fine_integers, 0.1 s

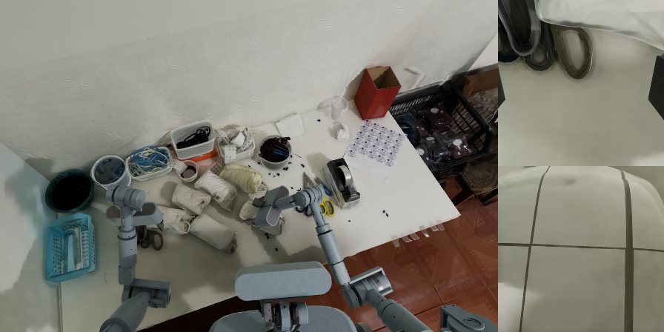R 520 22 38, 21 51 -83, 88 -47 -7, 88. L 456 404 133, 0 -3 -100, 0 -100 3, 88. Camera 61 53 1254, 48 -2 -88, -8 -100 -2
52039,2195,3780,-23384,-13734,-6464,8800,45602,40396,13300,31157,-59,17,8794

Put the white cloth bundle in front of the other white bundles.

52038,2214,3484,-23379,-13843,-6418,8800,45395,40395,13213,31150,-65,20,8674
